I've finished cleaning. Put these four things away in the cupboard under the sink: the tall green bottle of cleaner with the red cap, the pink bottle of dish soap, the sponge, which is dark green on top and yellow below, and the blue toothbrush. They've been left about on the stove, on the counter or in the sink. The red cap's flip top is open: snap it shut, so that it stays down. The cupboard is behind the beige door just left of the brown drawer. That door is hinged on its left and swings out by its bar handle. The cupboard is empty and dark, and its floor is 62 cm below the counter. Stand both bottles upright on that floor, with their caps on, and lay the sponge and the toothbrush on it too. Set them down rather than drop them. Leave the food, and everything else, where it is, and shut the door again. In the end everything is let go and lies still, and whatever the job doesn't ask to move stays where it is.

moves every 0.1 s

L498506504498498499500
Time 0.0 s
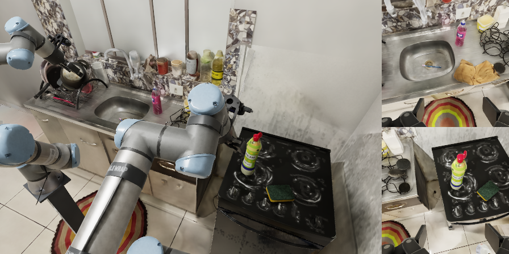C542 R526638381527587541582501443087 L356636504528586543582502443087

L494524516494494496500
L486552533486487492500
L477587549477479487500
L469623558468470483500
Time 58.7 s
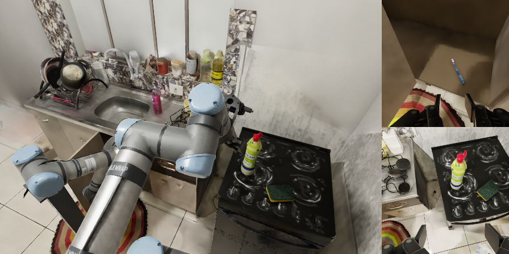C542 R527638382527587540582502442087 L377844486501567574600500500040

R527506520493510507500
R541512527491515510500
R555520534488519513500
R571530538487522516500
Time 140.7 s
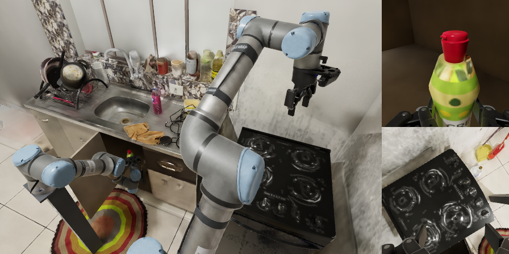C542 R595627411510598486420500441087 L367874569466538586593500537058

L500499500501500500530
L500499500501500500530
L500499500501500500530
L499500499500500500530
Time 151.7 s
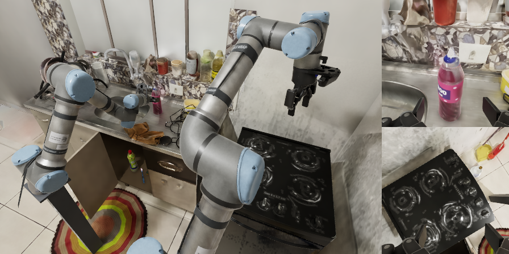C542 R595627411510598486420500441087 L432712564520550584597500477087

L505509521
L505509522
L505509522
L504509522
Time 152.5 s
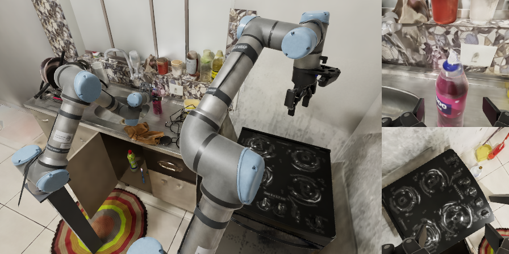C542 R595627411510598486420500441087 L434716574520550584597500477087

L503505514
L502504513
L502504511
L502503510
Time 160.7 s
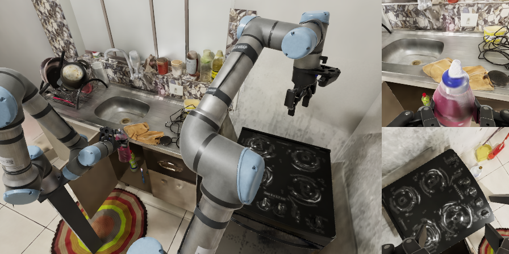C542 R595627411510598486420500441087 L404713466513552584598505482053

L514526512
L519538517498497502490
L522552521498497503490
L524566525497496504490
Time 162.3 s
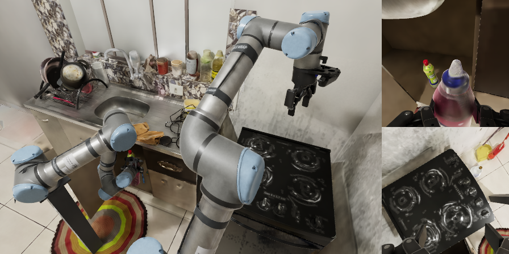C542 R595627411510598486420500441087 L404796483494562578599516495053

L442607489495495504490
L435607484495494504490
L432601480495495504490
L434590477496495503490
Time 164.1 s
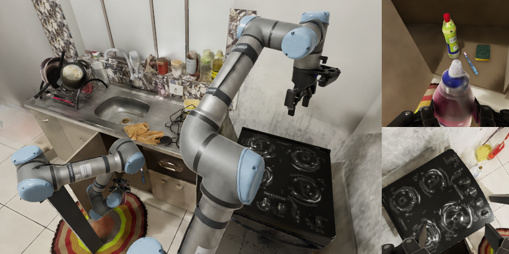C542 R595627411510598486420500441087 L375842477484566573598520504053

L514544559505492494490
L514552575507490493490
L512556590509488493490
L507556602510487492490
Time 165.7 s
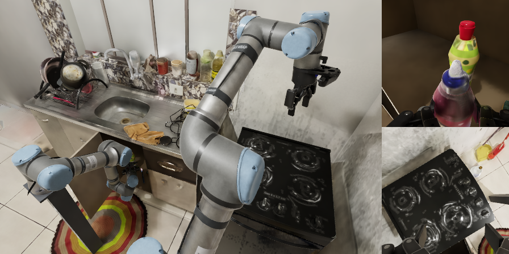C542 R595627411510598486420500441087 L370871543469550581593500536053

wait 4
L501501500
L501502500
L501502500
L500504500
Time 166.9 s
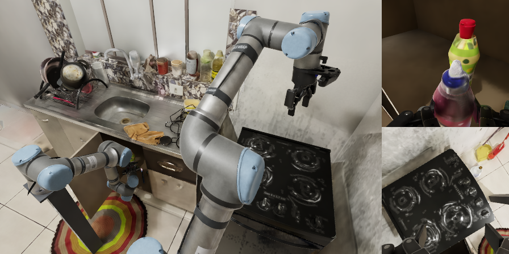C542 R595627411510598486420500441087 L370872543469550581593500536053

L500505499
L500504499
L500504499
L500504499
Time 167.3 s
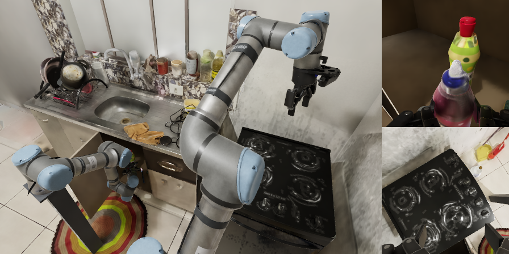C542 R595627411510598486420500441087 L370873543468550581593500536053

L500504499
L500504499
L500504499
L500505500
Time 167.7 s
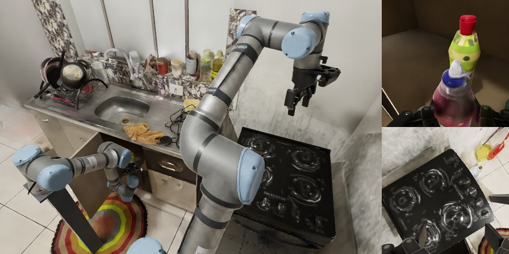C542 R595627411510598486420500441087 L370873543468550581593500536053

L500505500
L500505499
L500505499
L500504499
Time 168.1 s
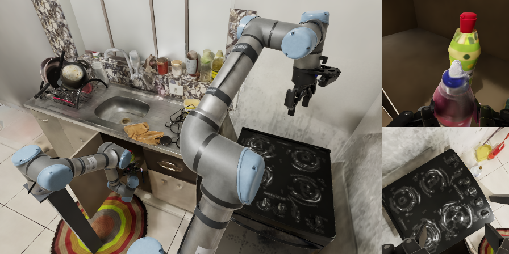C542 R595627411510598486420500441087 L370874543469550581593500536053

L500504499
L500504499
L500505499
L500500500
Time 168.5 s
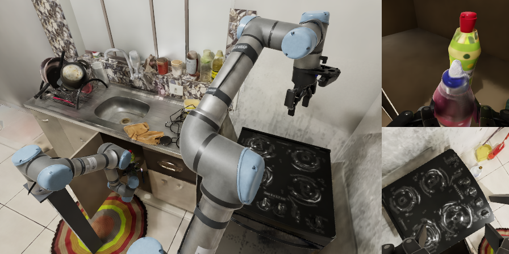C542 R595627411510598486420500441087 L370875544468550581593500536053

hold
hold
L500498499
hold
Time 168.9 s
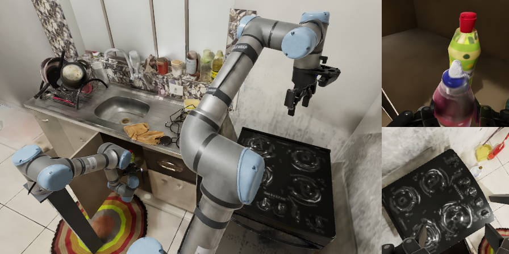C542 R595627411510598486420500441087 L370875543468550581593500536053

hold
L500499500500500500536
L500498501501500500536
L500498501501500500536
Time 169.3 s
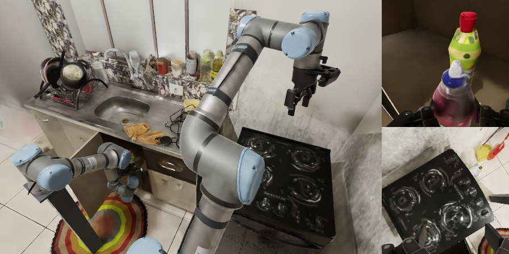C542 R595627411510598486420500441087 L370874543468550581593501536053

L500498501501500500536
L500499501500500500535
L500500500500500500521
L500501500500500500507
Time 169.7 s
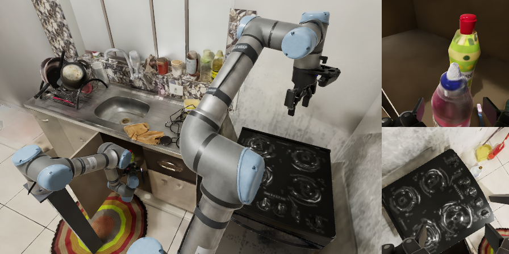C542 R595627411510598486420500441087 L370874543468550581593500536087

hold
hold
hold
hold
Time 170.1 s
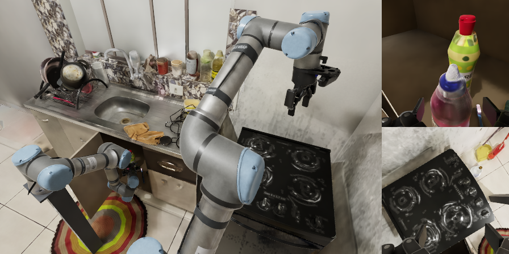C542 R595627411510598486420500441087 L370874544469549581593500536087

L499501498
hold
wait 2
L502499496
L506497488499502499500
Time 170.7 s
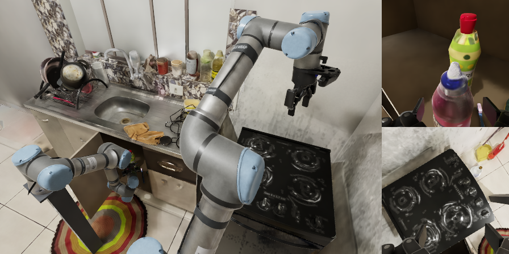C542 R595627411510598486420500441087 L370874543468550581593501536087

L513493475498504499500
L521487460496507498500
L527480445495509497500
L529472430493511497500
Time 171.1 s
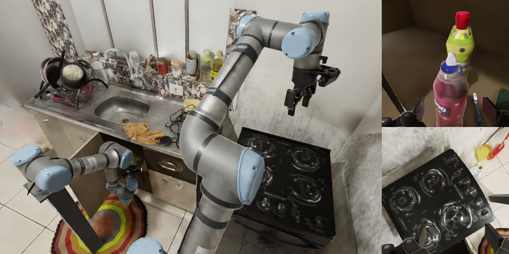C542 R595627411510598486420500441087 L374872534473553581595501532087

L529464417492513497500
L526455408491514497500
L522448403490515497500
L517441402490515497500
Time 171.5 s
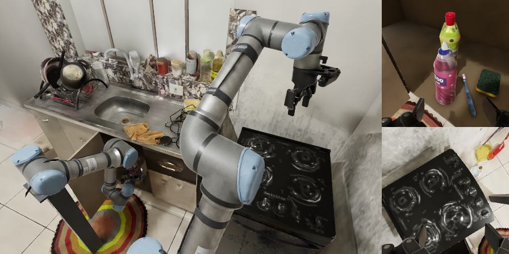C542 R595627411510598486420500441087 L380863513483559579598500521087

L511438405490514498500
L506437412491513498500
L502440422492511499500
L500448436493509499500
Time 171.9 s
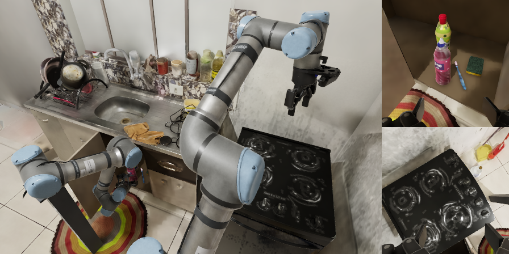C542 R595627411510598486420500441087 L382849491492566575600500510087

L499459454495507499500
L499473471497504499500
L500483484498502499500
L501491492
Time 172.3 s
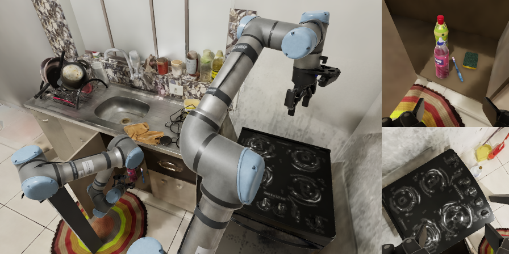C542 R595627411510598486420500441087 L381841482496568573600500506087

L502495497
L502497499
L502498500
L502499500
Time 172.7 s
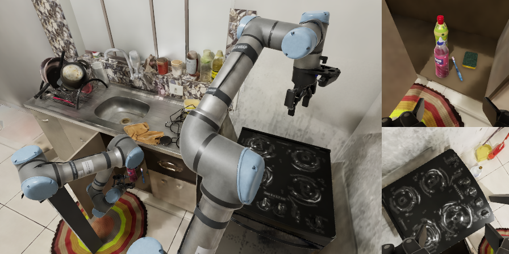C542 R595627411510598486420500441087 L381840481496569573600500506087

hold
hold
hold
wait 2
L501489503498500500460
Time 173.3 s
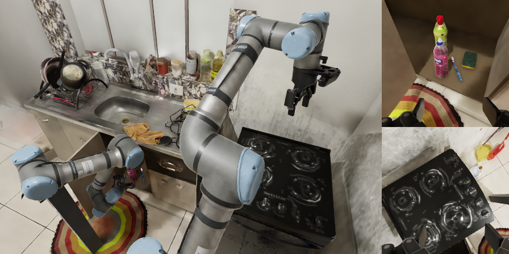C542 R595627411510598486420500441087 L382840481496568573600500506087

L502477505495499500460
L502454509491498500460
L501435513487498500490
L497420517484498499460
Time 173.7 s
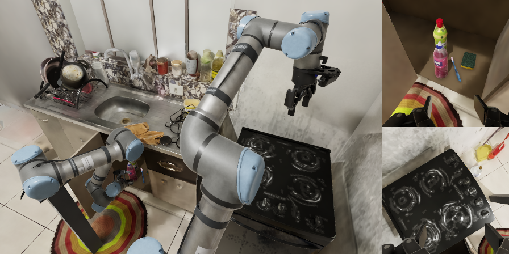C542 R595627411510598486420500441087 L383831483496573568600500506060

L493411520483499499460
L493430516487499499460
L488429518487501499460
L483428519487502499460
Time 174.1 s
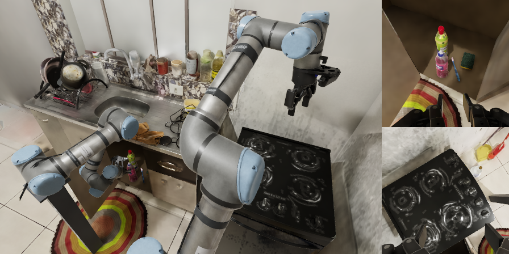C542 R595627411510598486420500441087 L381812488496581559600500507028

L476422524487504499466
L470417527487506499480
L475436521490505500490
L469436523491506500494
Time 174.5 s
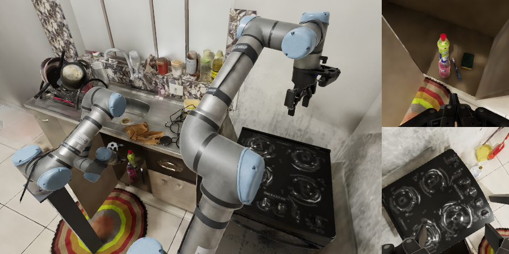C542 R595627411510598486420500441087 L376794494498586550600500503002

L465437525491508500500
L457433529492510500500
L450430533492512500500
L459446525494510500500
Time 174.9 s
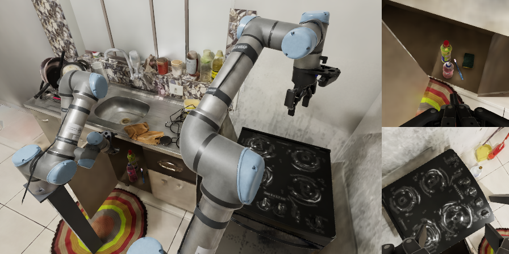C542 R595627411510598486420500441087 L367779501502590544600500495001

L455447526495512500500
L451447527496514500500
L444444529496518500500
L437440530497523501500
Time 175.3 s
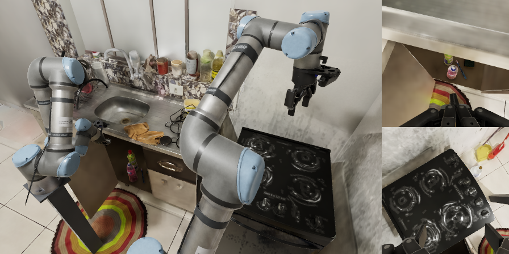C542 R595627411510598486420500441087 L355766508507592540599500484001

L450454522498519500500
L452459519499521500500
L453463516500523500500
L459470512501523500500
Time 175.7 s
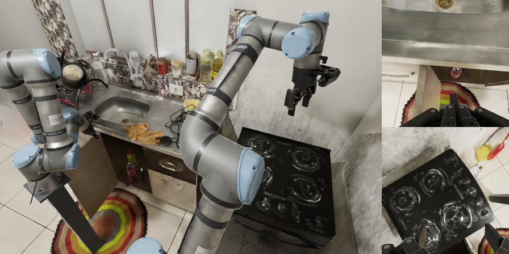C542 R595627411510598486420500441087 L343755514513592536594500466001

L464476509502522499500
L469481507502520499500
L474486505502518499500
L476489503503518499500
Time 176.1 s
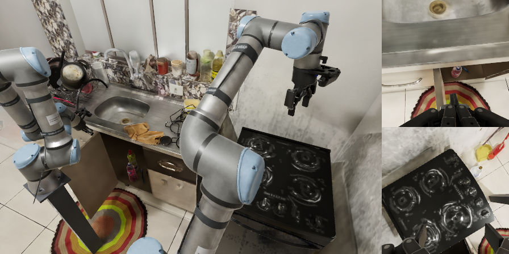C542 R595627411510598486420500441087 L335750515520592535587500450001

L477491502503519498500
L477493501503520498500
L477495499504523497500
L476497497504525497500
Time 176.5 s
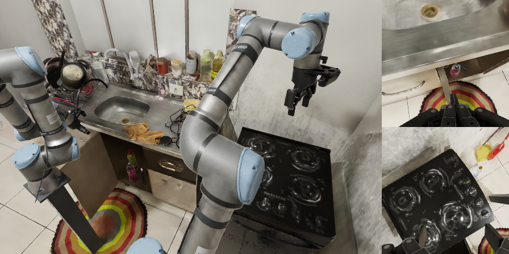C542 R595627411510598486420500441087 L330748516527590533577500436001

L480499496504522497500
L480501495504523496500
L481503493504524495500
L484504494503521496500
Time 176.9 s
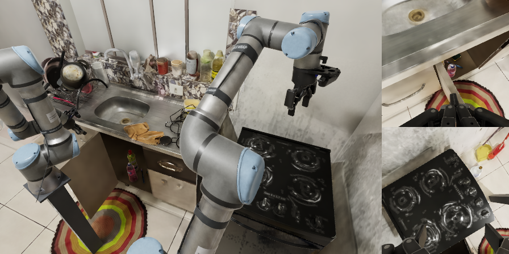C542 R595627411510598486420500441087 L325749514536589529563500422001

L484507493503522496500
L484509493503522495500
L485510493503521495500
L486513493503520495500
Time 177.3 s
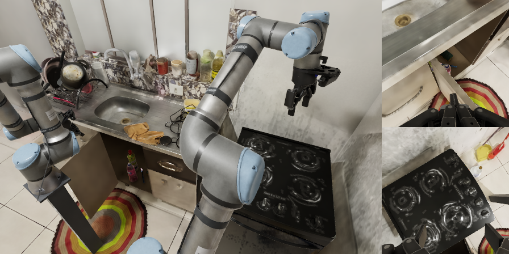C542 R595627411510598486420500441087 L322750513544586524548500412001

L487516493503519495500
L488518493502519496500
L490518494502517496500
L491519494501515497500
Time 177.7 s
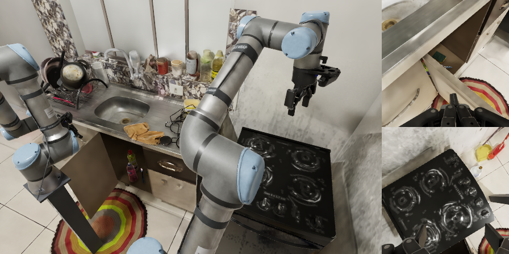C542 R595627411510598486420500441087 L319754511551584518533500406001

L493521494501513497500
L494522495501511497500
L495523495501510498500
L496518496500507498500
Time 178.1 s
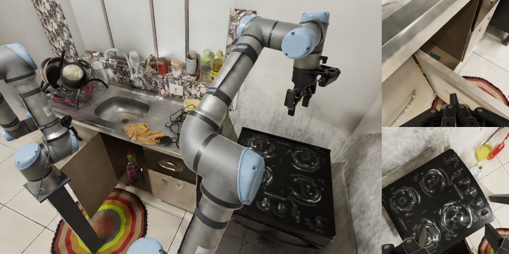C542 R595627411510598486420500441087 L318759510554583513524500403001

L497517497500506499500
L498516497500505499500
L498516498500504499500
L499516498500503499500
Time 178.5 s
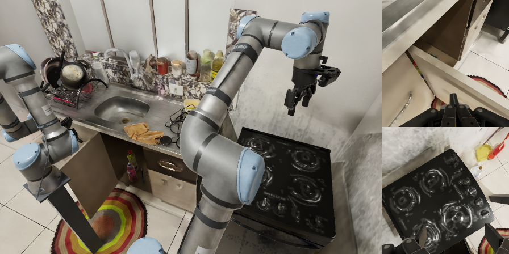C542 R595627411510598486420500441087 L317763509556582511519500402001

L499515498
L499514498500502500500
L499512498
L499511499500502500500
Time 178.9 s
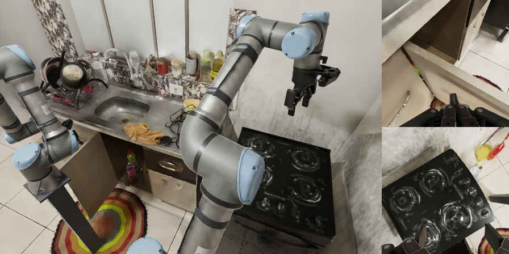C542 R595627411510598486420500441087 L317766509556582510518500402001

L499511499
L500510499
L500509499
L500508499
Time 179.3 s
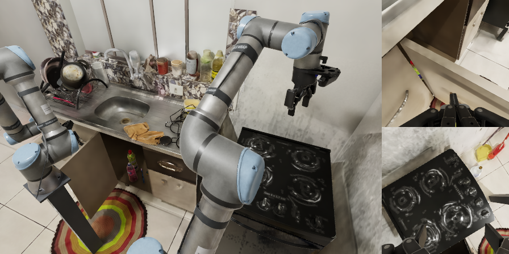C542 R595627411510598486420500441087 L317768508556582509517500401001

L500508499
L500507499
L501507499
L501506499
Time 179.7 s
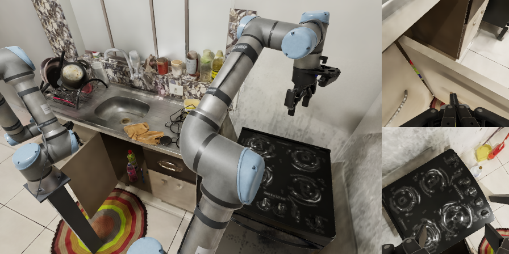C542 R595627411510598486420500441087 L317770508556582509516500401001

L501506499
L501505499
L501505499
L501505499
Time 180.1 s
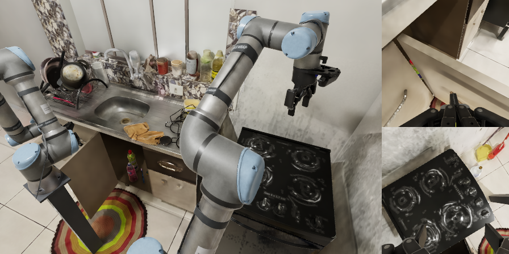C542 R595627411510598486420500441087 L317771508556582509516500401001

L501505499
L501505499
L501505499500501499500
L501505499
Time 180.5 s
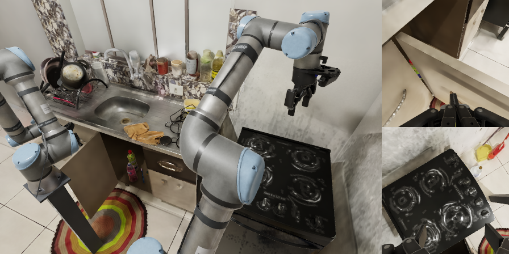C542 R595627411510598486420500441087 L317772508556582509516500401001

L501505499
L500504500
L500503500
hold
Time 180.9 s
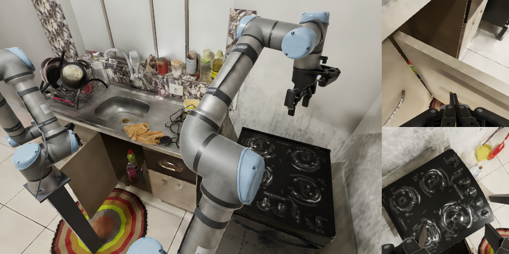C542 R595627411510598486420500441087 L318773508557582509516500401001

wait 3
L505500497
L511500495
L516500493501499498500
L521500491501498496500
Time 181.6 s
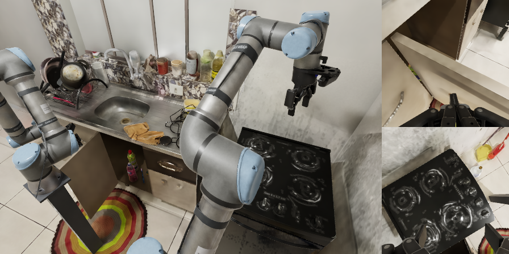C542 R595627411510598486420500441087 L319773507557582509516500401001

L523500490501498494500
L522499491501498494500
L522499491501497493500
L524499492501497491500
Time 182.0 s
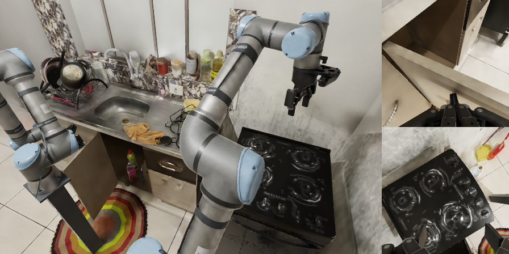C542 R595627411510598486420500441087 L324773505561579511518500402001

L524500492501496490500
L522500493501496490500
L523500494502496490500
L523500496502496490500
